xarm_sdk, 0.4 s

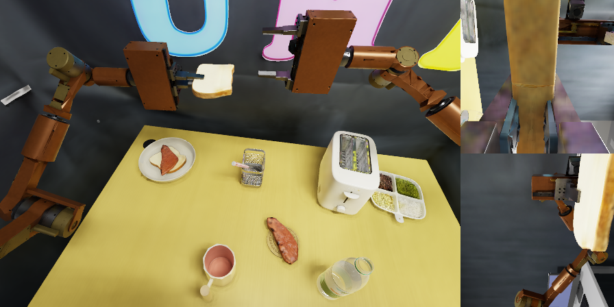R 758 -79 469, 9 100 0, 1 0 -100, 83. L 768 72 402, -10 -100 0, 0 0 100, 8. Base. Head 0 50. Camera 295 -1 686, 65 0 -76, -1 -100 -1
right.set_servo_cartesian([758.2, -79.4, 468.7, -89.9, -0.8, -5.4])
right.set_gripper_position(840)
left.set_servo_cartesian([768.5, 71.6, 402.3, 89.9, 0.2, -5.5])
left.set_gripper_position(82)
base.move(0.0, 0.0, 0.0)
head.move(0.0, 49.9)

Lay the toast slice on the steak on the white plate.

right.set_servo_cartesian([757.3, -79.2, 468.8, -89.9, -0.8, -5.4])
right.set_gripper_position(847)
left.set_servo_cartesian([778.1, 79.9, 381.8, 93.0, 0.0, -3.8])
left.set_gripper_position(19)
base.move(0.0, 0.0, -0.2)
head.move(0.0, 50.0)
